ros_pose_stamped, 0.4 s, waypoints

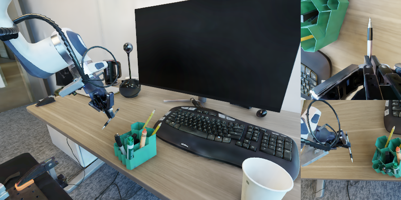R 589 164 92, 17 -40 -90, -20 88 -43, 7. Camera 258 -332 388, 70 60 -38, 64 -77 -4
pose: {position: {x: 0.5894, y: 0.1640, z: 0.0920}, orientation: {x: -0.117, y: 0.968, z: -0.213, w: 0.061}}
gripper: {position: 0.0073}

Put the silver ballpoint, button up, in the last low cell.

pose: {position: {x: 0.5759, y: 0.1403, z: 0.1311}, orientation: {x: 0.108, y: 0.930, z: -0.321, w: 0.143}}
gripper: {position: 0.0000}
